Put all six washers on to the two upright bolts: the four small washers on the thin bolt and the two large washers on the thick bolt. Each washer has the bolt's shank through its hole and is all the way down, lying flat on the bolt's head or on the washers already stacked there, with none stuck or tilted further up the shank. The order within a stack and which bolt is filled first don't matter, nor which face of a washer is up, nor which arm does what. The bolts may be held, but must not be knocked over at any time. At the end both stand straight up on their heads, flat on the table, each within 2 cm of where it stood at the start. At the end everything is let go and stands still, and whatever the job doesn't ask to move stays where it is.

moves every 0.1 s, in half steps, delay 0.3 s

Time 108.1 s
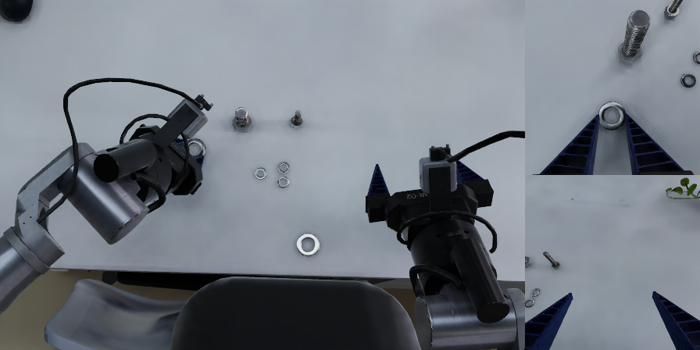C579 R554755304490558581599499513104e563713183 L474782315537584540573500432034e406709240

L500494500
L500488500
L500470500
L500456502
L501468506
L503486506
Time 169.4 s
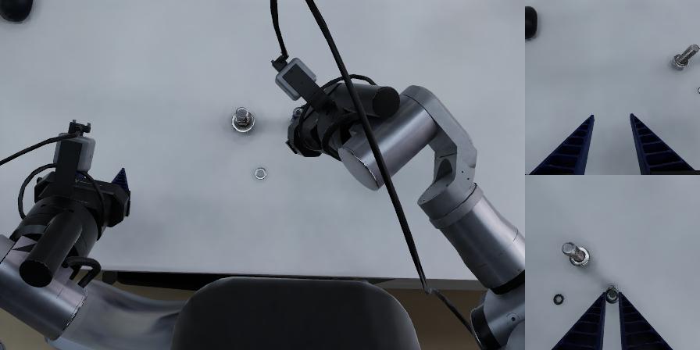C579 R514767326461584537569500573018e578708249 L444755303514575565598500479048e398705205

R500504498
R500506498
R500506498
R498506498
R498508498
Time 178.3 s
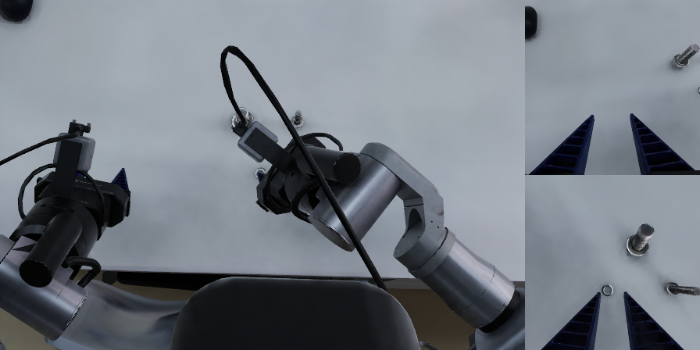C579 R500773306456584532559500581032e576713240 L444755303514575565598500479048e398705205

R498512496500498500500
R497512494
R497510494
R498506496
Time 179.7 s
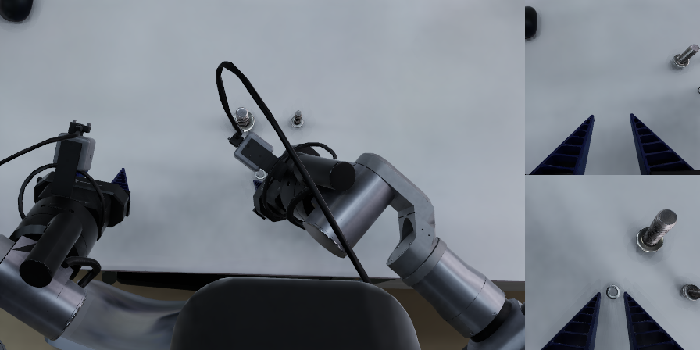C579 R499780304455584531557500582032e574715238 L444755303514575565598500479048e398705205

R500506500
R500506498
R502504498
R504504498500500498480
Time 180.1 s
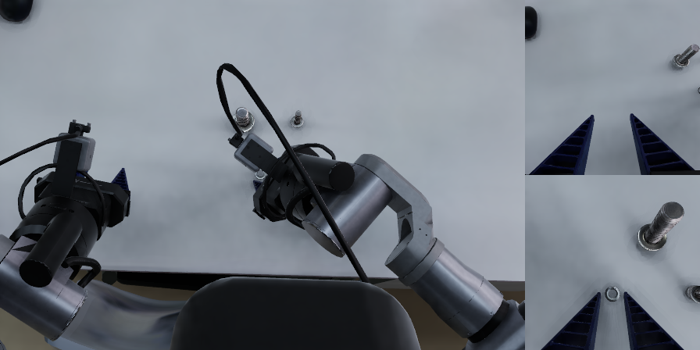C579 R499782305455583531557500582032e574715237 L444755303514575565598500479048e398705205

R504506496500500498480
R506506497498500498488
R506504497498500498494
R506504497498500498494
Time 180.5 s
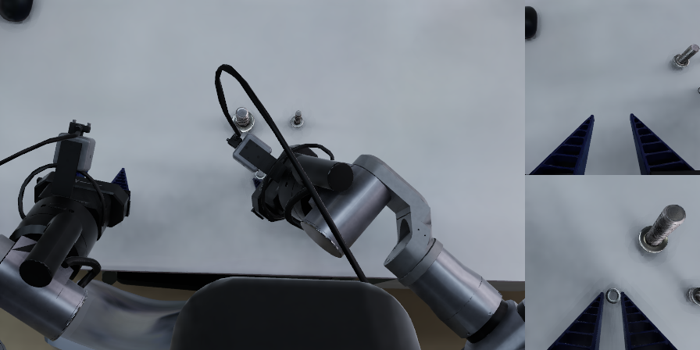C579 R498782305455583532557500582021e573715237 L444755303514575565598500479048e398705205

R506504497500500498494
R506498497500500498504
R504492498
R502474500
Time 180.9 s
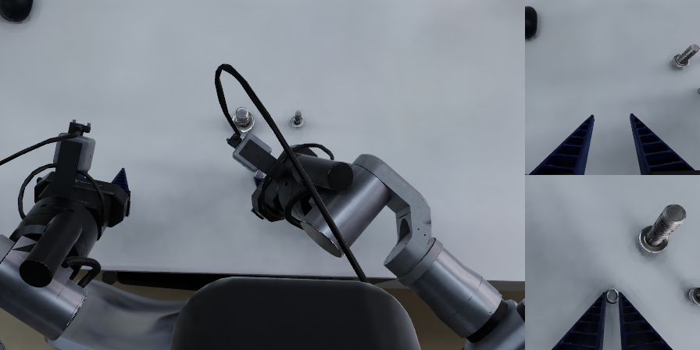C579 R498782305455583531557500582018e573715238 L444755303514575565598500479048e398705205

R498456504
R497464506
R497484506
R498494504
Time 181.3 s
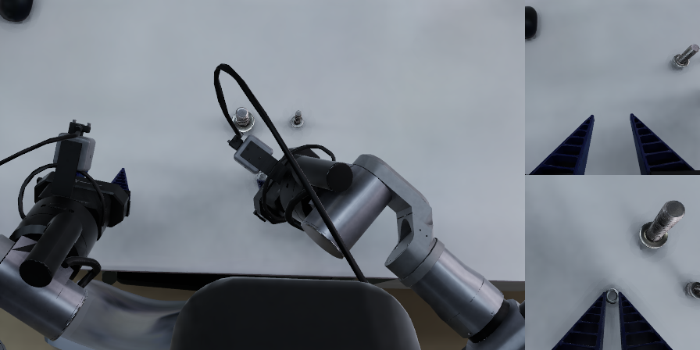C579 R499780303456585530557500582018e574715238 L444755303514575565598500479048e398705205

R498494504
R498496504
R498494504
R498496502
R498496502
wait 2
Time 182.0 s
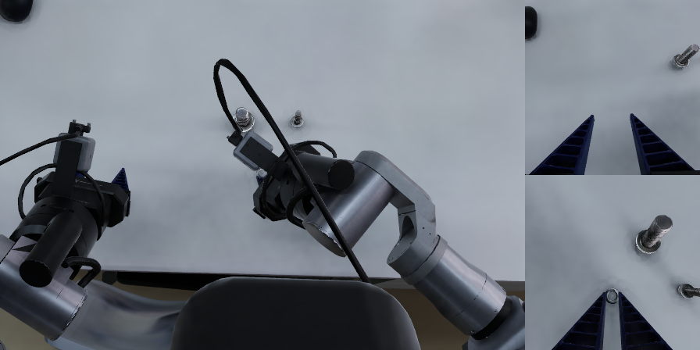C579 R499777304456584531557500582018e575714238 L444755303514575565598500479048e398705205

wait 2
R505486508500502500500
R509470515500504500500
R521452532500508500500
R528442542500510500500
R535456553502510500500
R533476553502510500500
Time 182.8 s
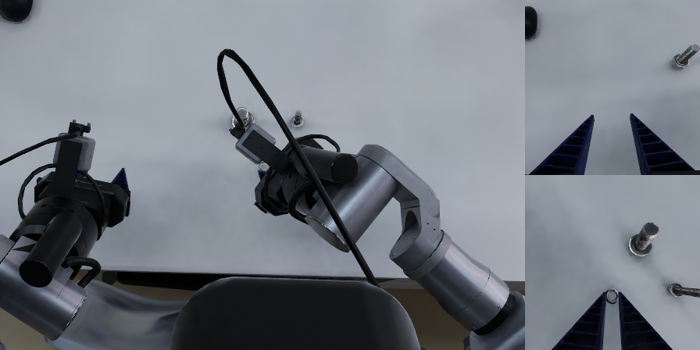C579 R501773306456584532559500581018e575714240 L444755303514575565598500479048e398705205

R532490543500508500500
R525498536500506500500
R523502532500506498500
R519504526
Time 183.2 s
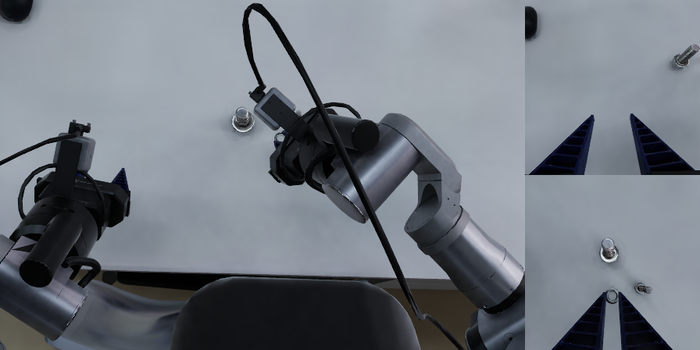C579 R507765316458584535565500576018e577711245 L444755303514575565598500479048e398705205

R514504523500504500500
R514504517
R511504513
R509502511
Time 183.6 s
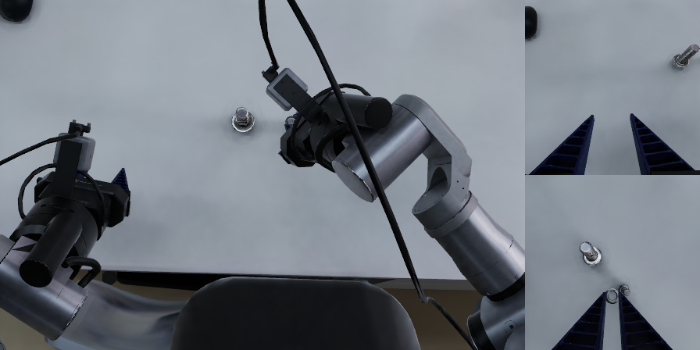C579 R511765322460584536567500574018e577709248 L444755303514575565598500479048e398705205

R509502511500502500500
R507502509
R504508504
R502512500
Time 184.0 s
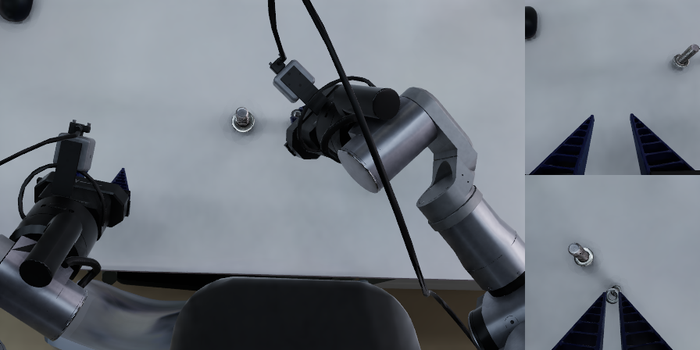C579 R513766325460584537568500573018e577709248 L444755303514575565598500479048e398705205

R500510498
R500508498
R500504498
R500504498
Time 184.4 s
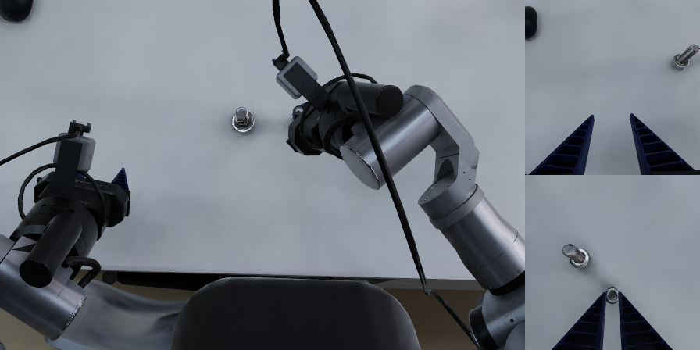C579 R514766326460584538569500573018e577709249 L444755303514575565598500479048e398705205

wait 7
R500502500
R500504500
R500504500
R500504500
R500506500
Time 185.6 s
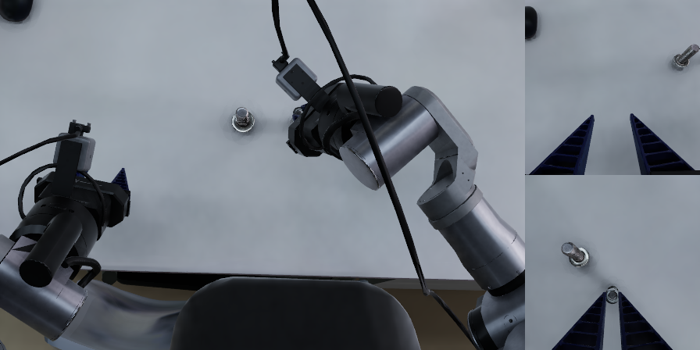C579 R514767326460584537568500573018e577709248 L444755303514575565598500479048e398705205

R500506500
R500506498
R500504500
hold
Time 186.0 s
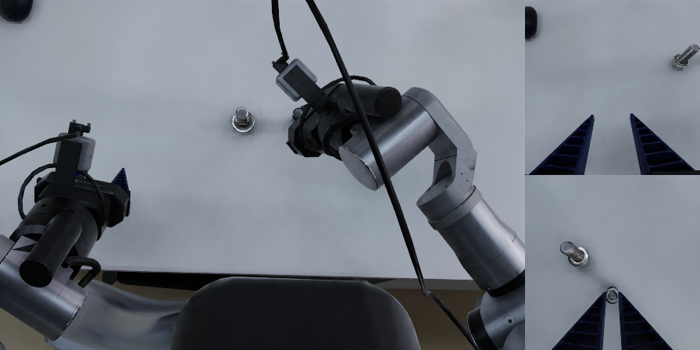C579 R514768326460584537568500573018e577709248 L444755303514575565598500479048e398705205

hold
hold
hold
R500504500
